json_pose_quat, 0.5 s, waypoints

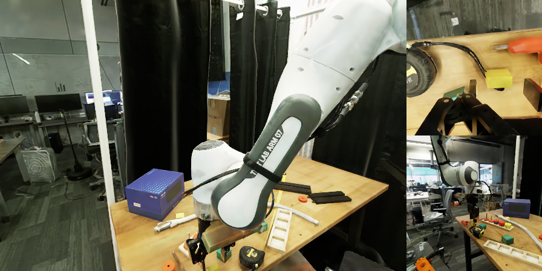R 444 164 44, -1 0 -100, 32 95 0, 57. Camera 137 472 527, 70 -66 -27, -70 -72 -5
{"arm": {"position": [0.444, 0.164, 0.044], "rotation": [0.003, -0.163, -0.987, 0.002], "gripper": 0.057}}

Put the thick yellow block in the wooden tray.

{"arm": {"position": [0.445, 0.166, 0.026], "rotation": [0.001, -0.163, -0.987, 0.000], "gripper": 0.058}}
